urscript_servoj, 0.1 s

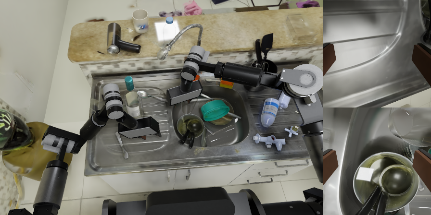R joints 21 102 -23 -56 114 75 49, 534 -69 189, 17 1 -99, 25 -97 4, 65. L joints 14 89 129 94 -73 -118 104, 383 80 177, 6 -37 -93, -6 -93 36, 67. Camera 5 46 1108, 49 -2 -87, -7 -100 -2
servoj([0.3622, 1.7807, -0.4085, -0.9826, 1.9869, 1.3119, 0.8513]) # right
rq_move(32) # right
servoj([0.2516, 1.5572, 2.2499, 1.6384, -1.2817, -2.0645, 1.8146]) # left
rq_move(23) # left

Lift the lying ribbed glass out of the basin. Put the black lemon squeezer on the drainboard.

servoj([0.3873, 1.7232, -0.4032, -1.0459, 2.0307, 1.3887, 1.1161]) # right
rq_move(0) # right
servoj([0.1811, 1.6708, 2.3419, 1.5896, -1.1959, -2.0014, 1.8862]) # left
rq_move(16) # left
